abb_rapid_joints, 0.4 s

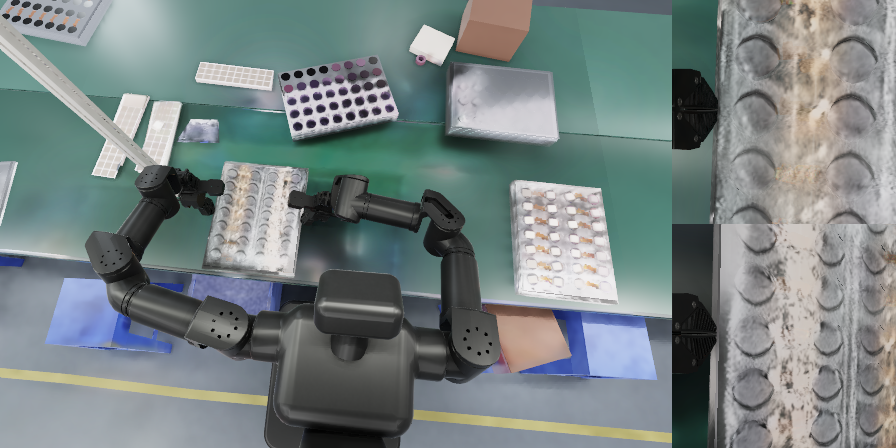R joints -73 -9 90 -85 -52 56 22, 403 169 31, -1 43 -90, 100 1 0, 0. L joints -81 78 -100 -79 5 3 -67, 408 517 35, 1 -3 -100, -100 -3 -1, 0. Camera 24 34 1177, 31 1 -95, 8 -100 1
T_ROB_R: MoveAbsJ [-72.7,-8.7,89.9,-85.2,-52.5,55.6,21.9], vmax, fine, tool0;
T_ROB_R: g_MoveTo 0.0;
T_ROB_L: MoveAbsJ [-80.9,78.1,-100.3,-79.5,5.0,3.3,-67.0], vmax, fine, tool0;
T_ROB_L: g_MoveTo 0.0;

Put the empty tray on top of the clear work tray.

T_ROB_R: MoveAbsJ [-72.5,-8.2,89.9,-85.3,-52.2,54.5,22.2], vmax, fine, tool0;
T_ROB_L: MoveAbsJ [-80.6,77.2,-100.3,-79.1,5.6,2.5,-67.1], vmax, fine, tool0;
